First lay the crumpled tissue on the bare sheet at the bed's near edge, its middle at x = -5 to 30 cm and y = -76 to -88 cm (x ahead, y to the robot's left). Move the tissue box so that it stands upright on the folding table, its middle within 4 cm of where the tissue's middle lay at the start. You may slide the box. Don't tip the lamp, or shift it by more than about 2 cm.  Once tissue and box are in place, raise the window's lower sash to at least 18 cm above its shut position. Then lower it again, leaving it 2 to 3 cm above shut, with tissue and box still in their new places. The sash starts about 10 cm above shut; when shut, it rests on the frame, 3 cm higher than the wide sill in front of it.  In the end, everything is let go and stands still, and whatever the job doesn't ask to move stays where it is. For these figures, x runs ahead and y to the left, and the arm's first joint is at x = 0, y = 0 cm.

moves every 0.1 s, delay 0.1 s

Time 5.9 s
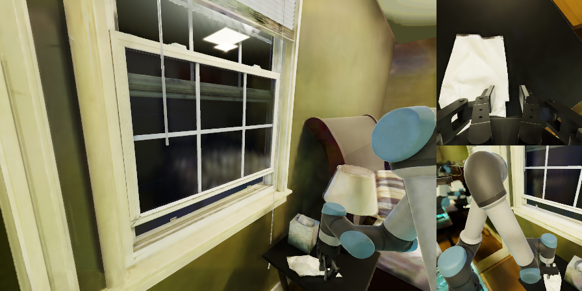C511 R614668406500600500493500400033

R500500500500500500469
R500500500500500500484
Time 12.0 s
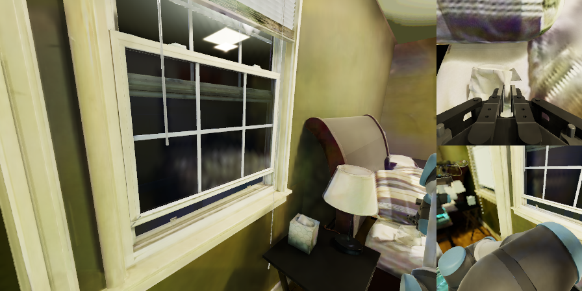C511 R777659463541582541571500430009

R503528499
R502517499500500501526
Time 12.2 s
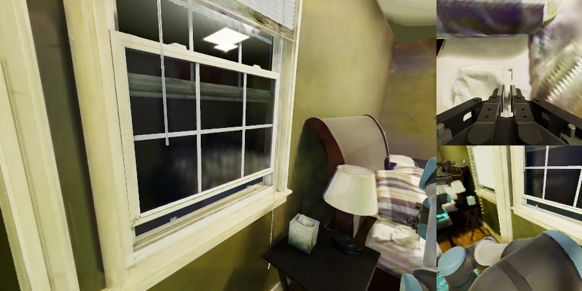C511 R777664463541582541571500430009

R501510499500500501526
R500504499500500501526
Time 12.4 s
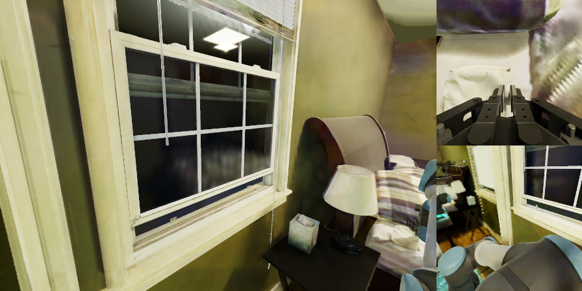C511 R778667463540582541571500430015

R500504499499500500513
R499504499
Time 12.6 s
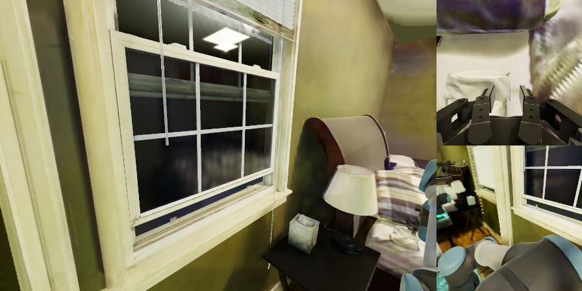C511 R778667463540582541571500430034

R499503499
R499502500
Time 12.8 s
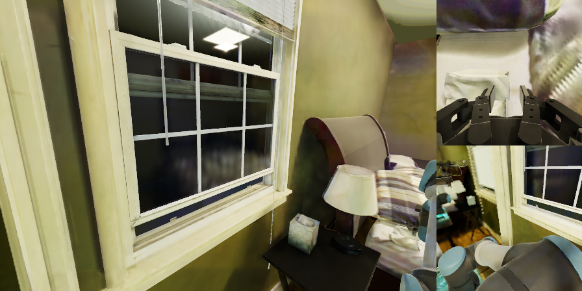C511 R778667463540582541571500430035

R499502500
hold
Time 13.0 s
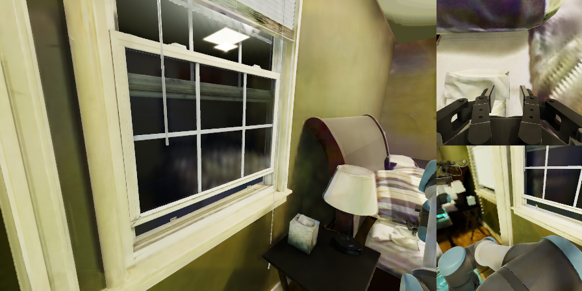C511 R778667463540582541571500430035

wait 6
R498494498
R496487497
R489472493
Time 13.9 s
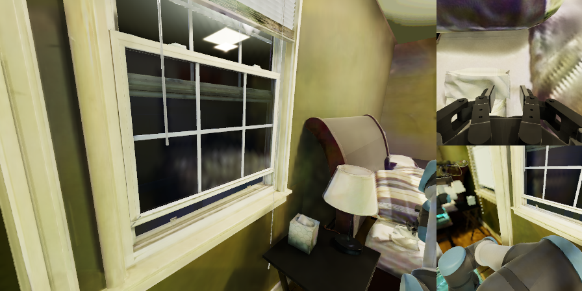C511 R777667462540582540571500430035

R484461490
R470463482
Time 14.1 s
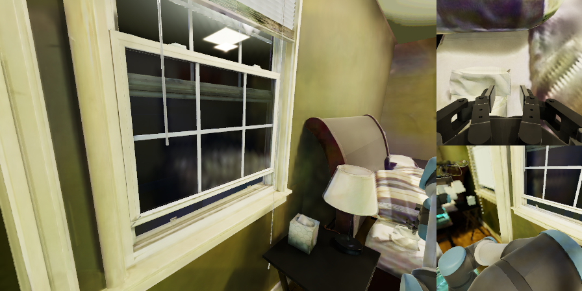C511 R775663461540583540571500430035

R461471476
R447481467500500500500
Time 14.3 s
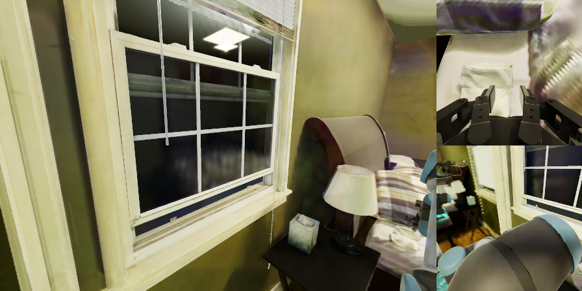C511 R770657458540583540571500430035

R441482463
R436484460500500501500
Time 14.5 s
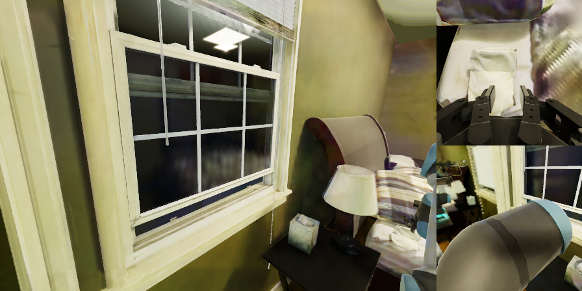C511 R760655451539583540571500430035

R436484460
R437484460499500501500
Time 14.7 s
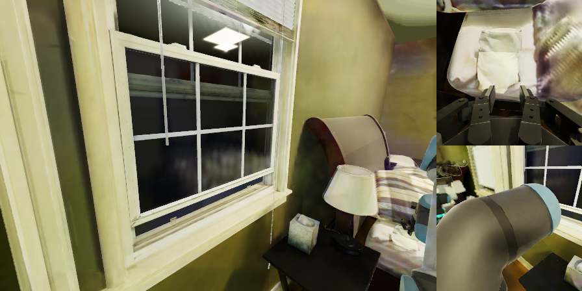C511 R748653444538584539571500430035

R437483460
R437481460499496501500
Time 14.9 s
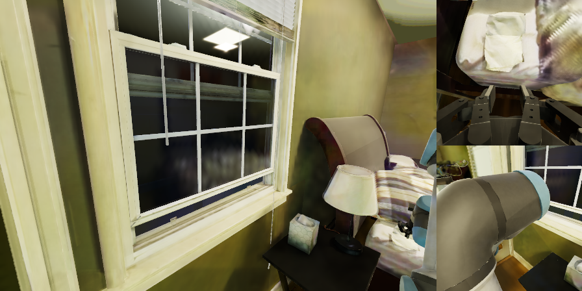C511 R737651437538584538571500430035

R437481459499493501500
R437480459499491501500
